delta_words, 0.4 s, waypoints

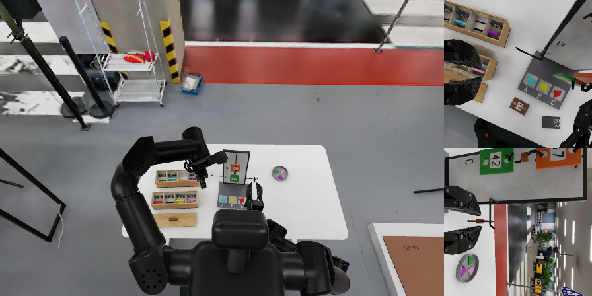R 171 1170 576, 9 15 98, 100 -1 -9, 19. L -97 1104 544, 0 100 0, 36 0 -93, 17. Camera 1324, 0 82 57, 100 0 0

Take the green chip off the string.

R left 51 up 19 near 20 tipnear 1 open 42 L right 0 tipaway 0 open 1
